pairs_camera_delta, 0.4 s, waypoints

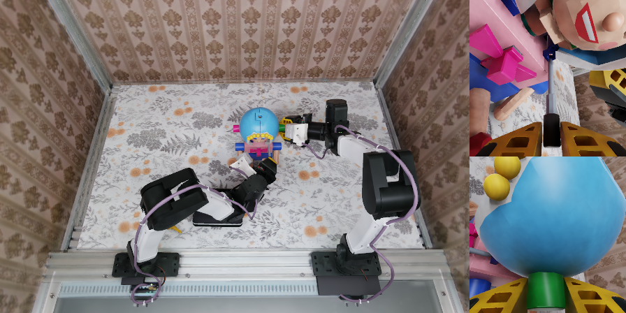R 158 -96 969, -86 -15 49, 0 -96 -29, 24. L 114 18 970, 43 -67 61, 42 -45 -79, 11. Camera 958, -3 -49 -87

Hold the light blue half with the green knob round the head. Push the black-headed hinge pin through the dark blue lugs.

R: position x=+3 y=-1 z=+2 rotation rx=-1.4 ry=+0.4 rz=+0.3 grip=-24 | L: position x=+0 y=+0 z=+0 rotation rx=+0.1 ry=+0.0 rz=+0.0 grip=-11
